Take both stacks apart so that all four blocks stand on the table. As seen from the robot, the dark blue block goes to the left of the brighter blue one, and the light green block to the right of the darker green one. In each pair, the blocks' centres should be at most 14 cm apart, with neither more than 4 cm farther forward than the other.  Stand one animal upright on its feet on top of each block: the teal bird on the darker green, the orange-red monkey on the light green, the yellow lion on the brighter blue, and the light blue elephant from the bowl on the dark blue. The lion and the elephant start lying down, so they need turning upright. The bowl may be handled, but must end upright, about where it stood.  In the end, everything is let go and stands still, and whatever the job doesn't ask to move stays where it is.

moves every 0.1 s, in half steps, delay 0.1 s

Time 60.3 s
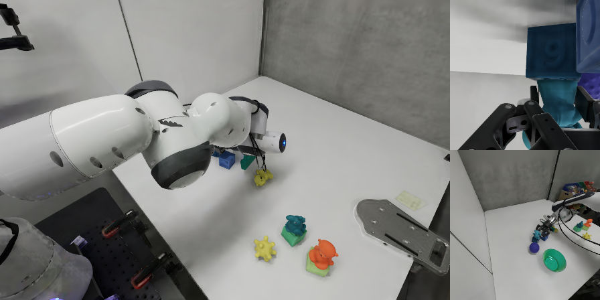C543 R482665444428544554441503419055e468565333

R502498501501500502505
R515494490
R531490480
R555484460500502500500
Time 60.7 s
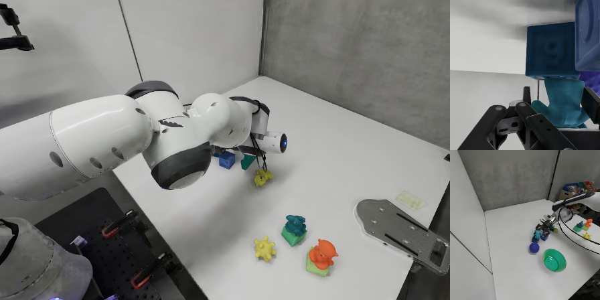C543 R483664443428544554441503419059e468565333

R575480443
R583480430476514497500
R582480424456526493500
R570482424440540491518
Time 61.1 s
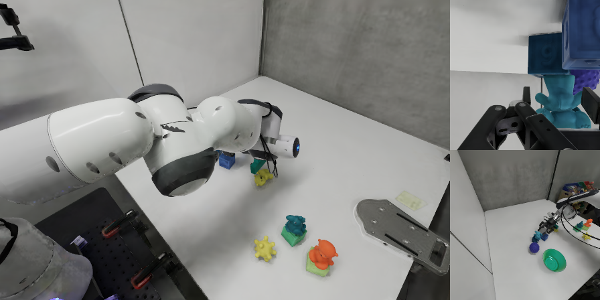C543 R495662436430545556437500422060e470563329

R552482428431548488518
R539482424429556488515
R532486418431564486505
R528488410436570485500
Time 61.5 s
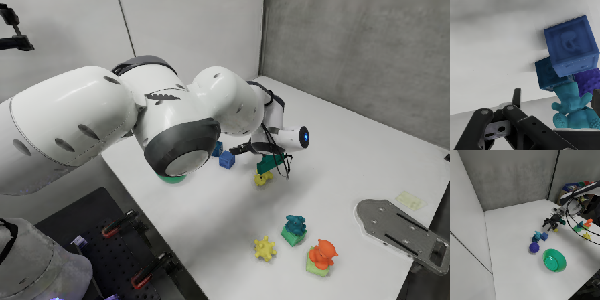C543 R507661427446565554420481443078e470547327

R525490405440574485500
R524490403446578484500
R522490402453582484500
R522492402459584482500
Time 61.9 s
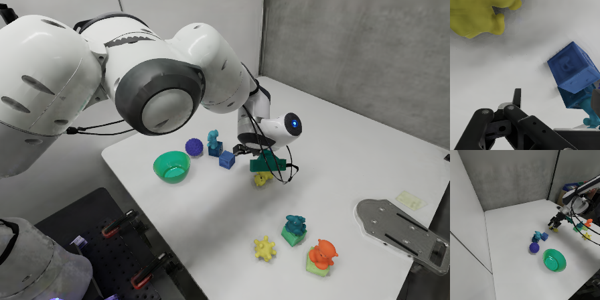C543 R515661417470582549405476482077e465531329

R522494402464586479500
R525500405471586479500
R528506410478588477500
R531522422484584477500
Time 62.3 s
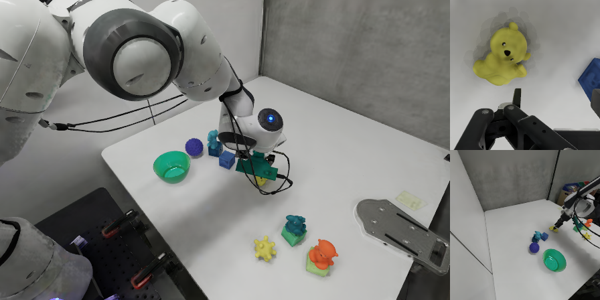C543 R522662405498591541405486527077e458522332

R536538433488582476500
R531552459493560481500
R525566486496540486500
R516554503498522491500
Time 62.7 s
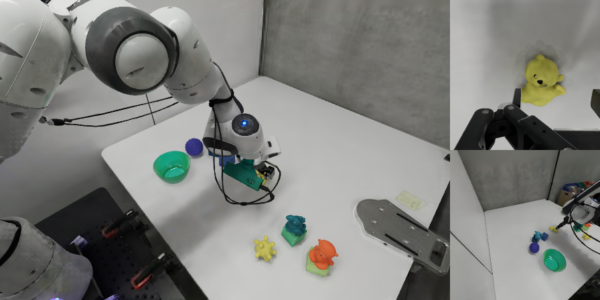C543 R527666395521592532420497560077e456523336

R516536509500512494500
R514518510502508494500
R509506511502506494500
R507502510501506496500
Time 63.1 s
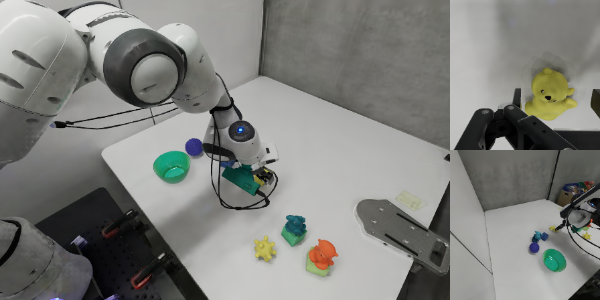C543 R528671395524592530423499564077e457528338

R504504507
R503506505
R499506504
R499504502
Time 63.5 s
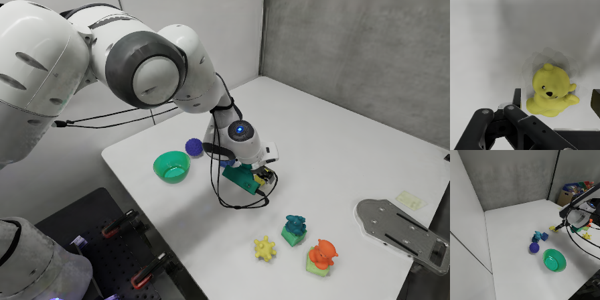C543 R529671396526592531425499566077e458529338

R499502502
hold
hold
hold
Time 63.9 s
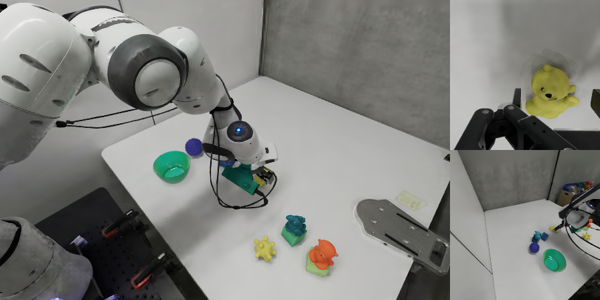C543 R529672396526592530425499566077e457530339

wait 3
R501500496
R499500498500514500508
R496502501501528498508
R495502503501524498506
R494502507499516498500
R499504504498506499500
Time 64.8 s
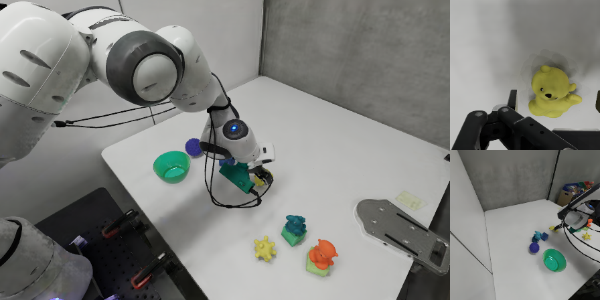C543 R528672396530591528432500574085e455530341

R505504497
R505504497
R503506497
R502506499
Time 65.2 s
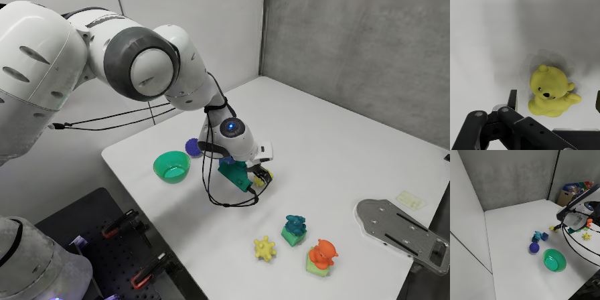C543 R528672396531591526434501575085e453530343

R499504502
R499502504
hold
hold
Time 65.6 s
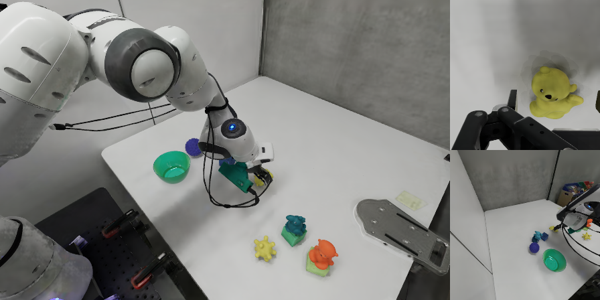C543 R529672396531592526434501575085e454531343

hold
hold
hold
R501512502500504500500
R506524508500506500500
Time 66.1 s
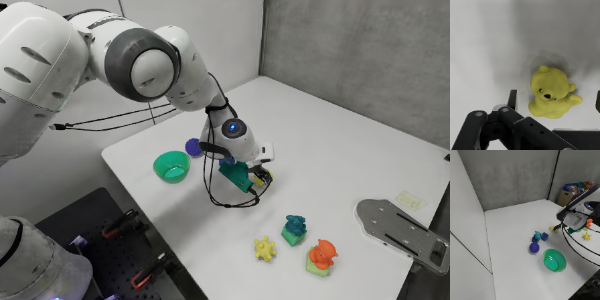C543 R529672397530592527434500575085e454531344

R509532511500506500500
R511538512
R511534512
R511530512
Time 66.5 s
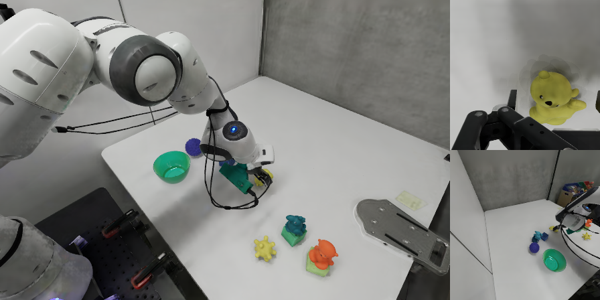C543 R529676397530592526436499577085e454534345

R512524510
R510520509
R508512509
R505508506
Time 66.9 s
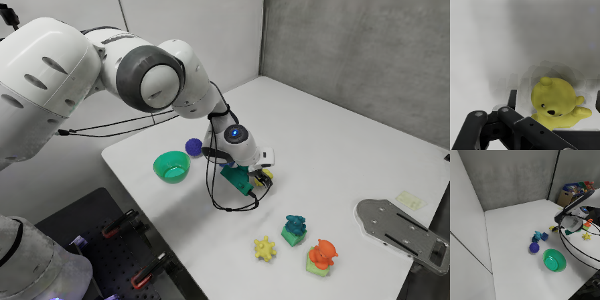C543 R530680398530592526436499577085e454538346

R503504505
R501502504
R501502504
hold
R501502502501500498460
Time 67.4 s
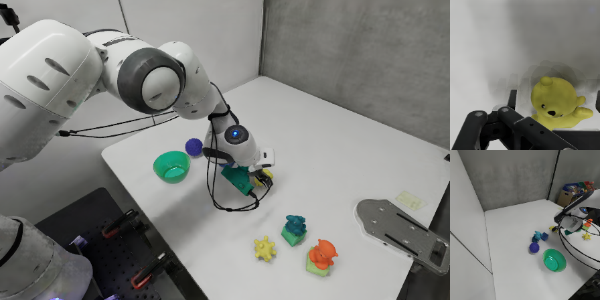C543 R531680399531592526436499577085e454539346

R500502500501500498460
R502500499501500498460
R502500499501502498460
R502498501501502498460
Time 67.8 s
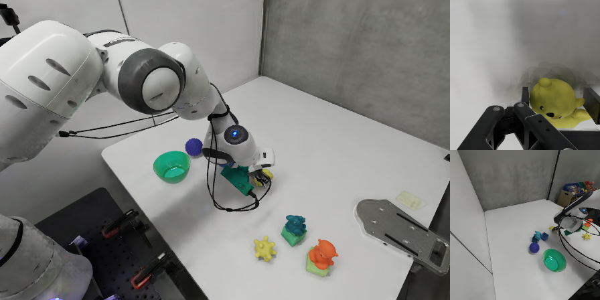C543 R531680399531592526436500577058e454539347

R502498499501502498460
R501500498500500500460
R501498498500500500460
R501498498500500500460
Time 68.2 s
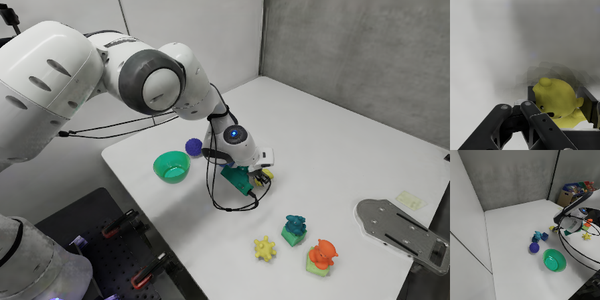C543 R531680399532591526436500577051e454539347

hold
hold
hold
hold
hold
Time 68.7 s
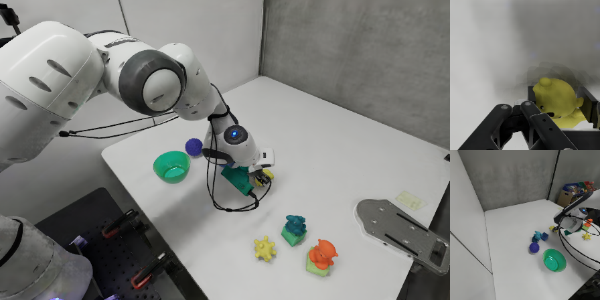C543 R531680399532591526437500577051e454539346

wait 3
R498480499
R498462499
R493428504503504505490
R484400506507508510490
R463394512518520532490
R446400515527532551490
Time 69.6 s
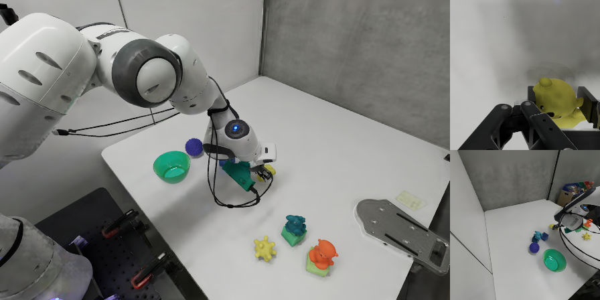C543 R532673401531591528439497579051e453534346

R437412515531542565490
R433424514533546572490
R430434517530548577490
R429442521529550579490
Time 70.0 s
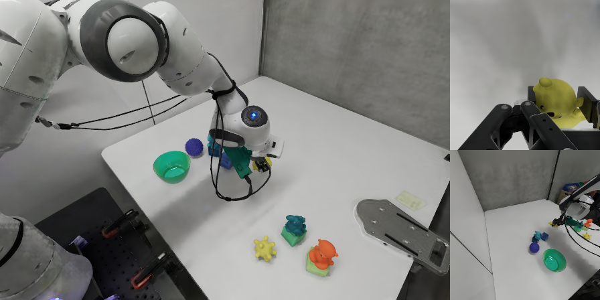C543 R526662406510592538460469586051e450523342

R431446524524550582490
R433446530522550581490
R435446537520548583490
R440446543517546584490
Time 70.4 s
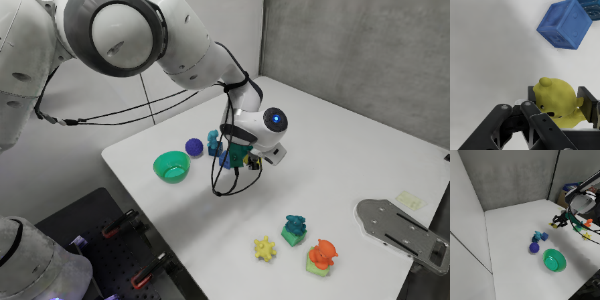C543 R516656409485586549498450587051e452519337

R440446547514544587490
R444448550512542589490
R446456555509538590490
R448464558507536590490
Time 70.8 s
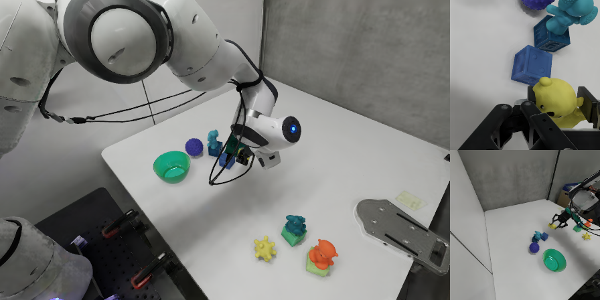C543 R506649413462572558537454581051e456520334

R449476560503532588490
R449482562502528588490
R454498558500522573490
R462512553500516556490
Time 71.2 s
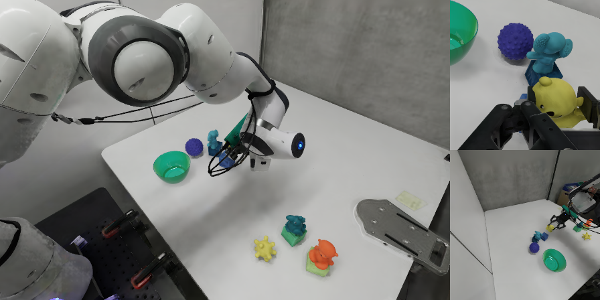C543 R497646419445553565564477573051e461527332

R477522543502510536490
R488526534504506522490
R499520525506504514490
R505514520507504510490
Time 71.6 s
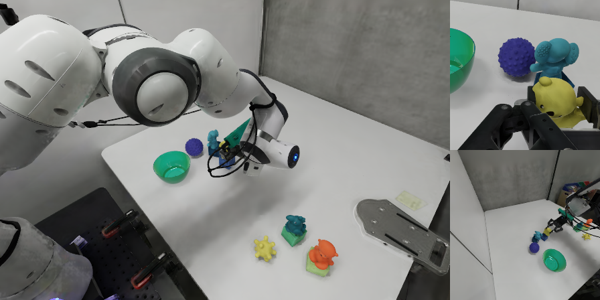C543 R493653423440545567570489570051e464535333

R505508518505504510490
R506504516506504508490
R503498518506504508490
R503492518506504508490
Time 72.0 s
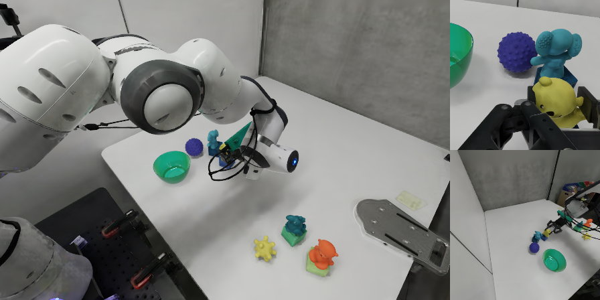C543 R493655423440544567570489570051e464538334

R503492518506504508490
R503492518506504508490
R503492518506504508490
R503492518507504506490
R502494513505502506490
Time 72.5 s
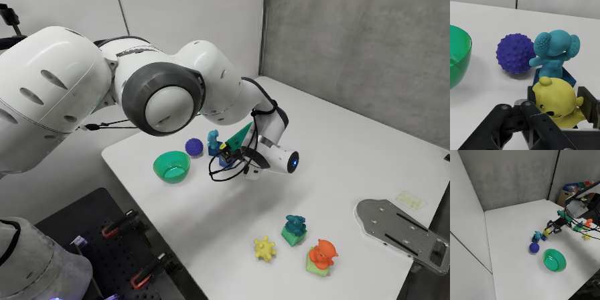C543 R493655424440543568571490570051e465539334

R502496509
R501496504
hold
hold
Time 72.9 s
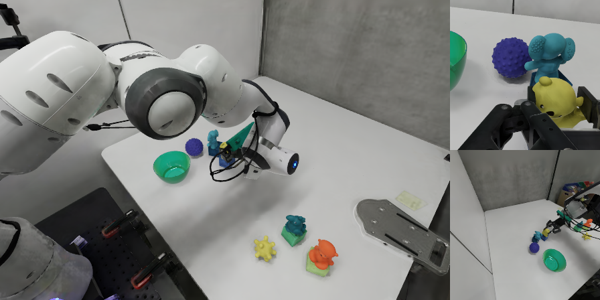C543 R493655425440540569572490569051e465540334

R499496498
R499498498
R499498496
R499498496
R499498496
R499498496
R499498496
R499498496
R499498496
R499498498
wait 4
R499498498498500499535
R497498497498500499535
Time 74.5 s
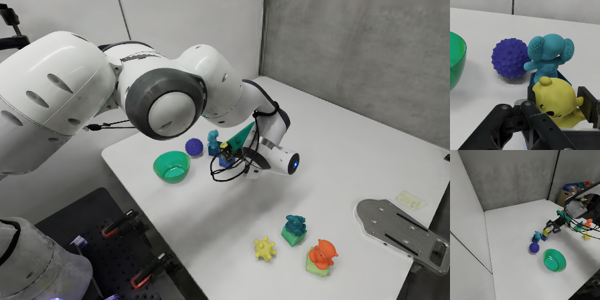C543 R494654426440540569572490569051e465541334

R497500497498500499535
R497502497500500500527
R509494484500500500518
R521486471500500500508
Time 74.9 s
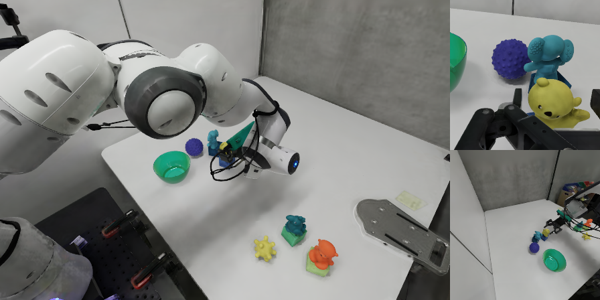C543 R494654425440540569572490569081e465540334

R542468448
R557450431
R555418433
R546390442
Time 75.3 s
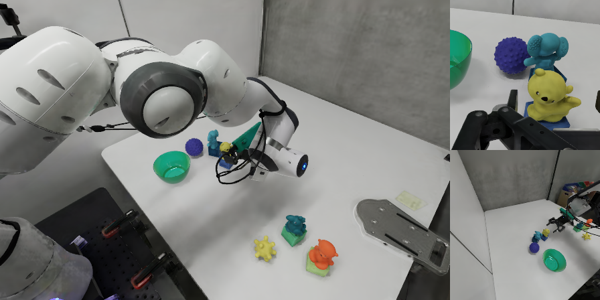C543 R501648417440540569572490568085e466536331

R526390462
R509400478
R495440488
R490474493
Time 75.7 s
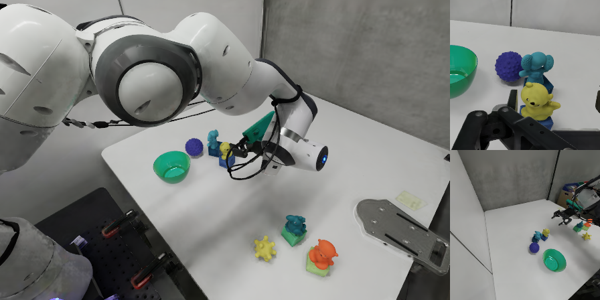C543 R506633413440539570573489568085e465528326

R490498493
R491510495
R495512496
R496508499
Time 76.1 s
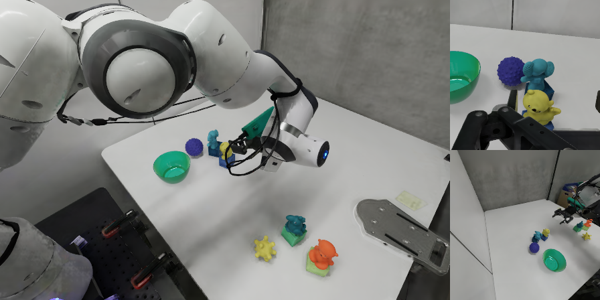C543 R505631412440539570573490568085e464525326

R500506500
R501504502
R501504502
R503504505
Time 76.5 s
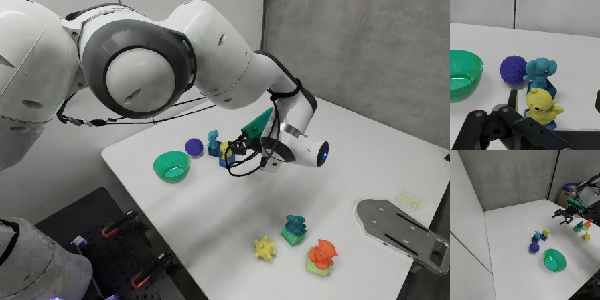C543 R504631412440540569572491569085e464525326

R503502505
R503502505
R503502503
R505504504
R506504502
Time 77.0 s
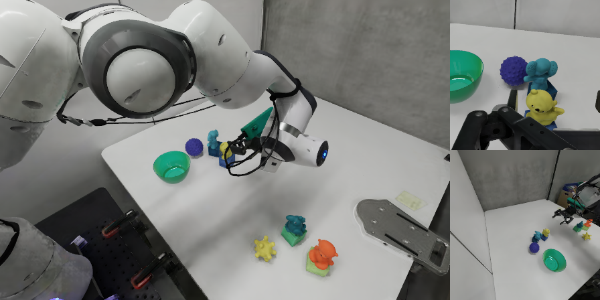C543 R504631412439540569572490569085e464525326

R506504502
R506504502
R504504501
hold
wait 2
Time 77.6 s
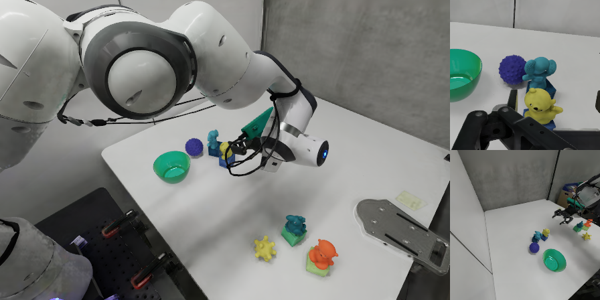C543 R505632412440540569572490569085e464526326

hold
hold
hold
hold
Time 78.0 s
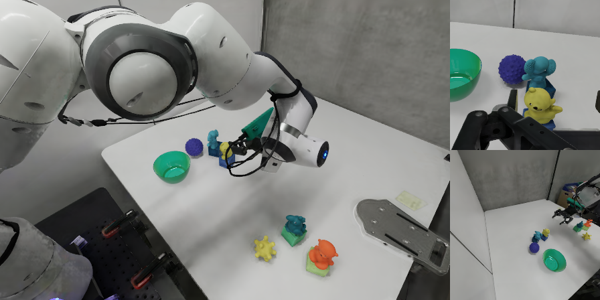C543 R505632412440540569572490569085e465526326

hold
hold
hold
hold
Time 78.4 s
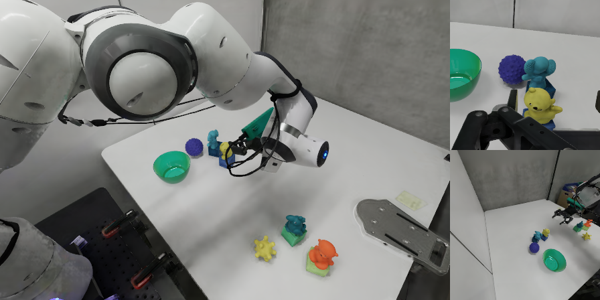C543 R505632412440540569572490569085e465526326

hold
hold
hold
hold
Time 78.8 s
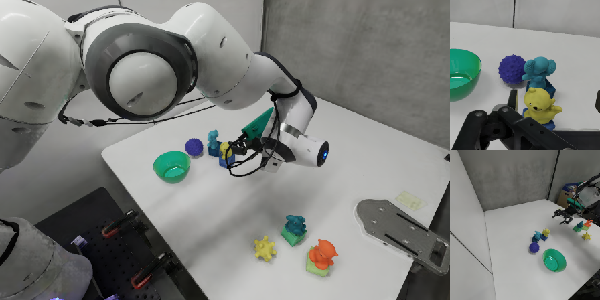C543 R505632412440540569572490569085e465526326

done
